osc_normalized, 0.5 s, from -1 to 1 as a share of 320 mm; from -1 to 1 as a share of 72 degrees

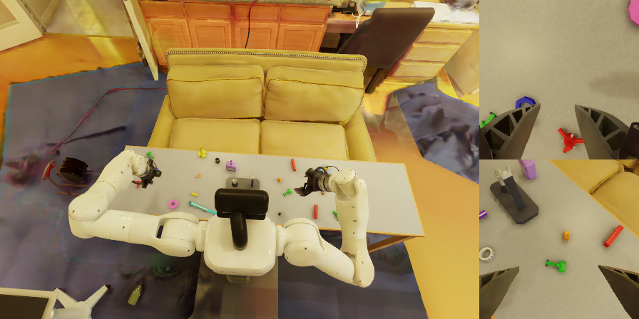R 333 -285 394, 35 44 -83, 78 -63 0, 85. L 361 492 305, 20 3 -98, -98 8 -20, 38. Camera -164 -8 1500, 49 3 -87, 6 -100 0

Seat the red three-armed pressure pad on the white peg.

[0.000, 0.000, 0.000, 0.000, 0.000, 0.000, -0.99, 0.024, 0.292, -0.102, 0.167, 0.089, -0.193, 0.12]
